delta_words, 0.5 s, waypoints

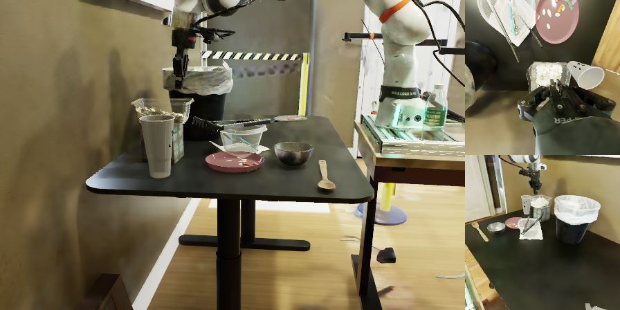R -169 137 1331, -14 99 -2, -8 -3 -100, 11. Camera 388, 0 27 96, 100 0 0

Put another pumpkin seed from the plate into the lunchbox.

R left 34 down 34 away 14 tipaway 1 ccw 6 tipleft 1 close 10
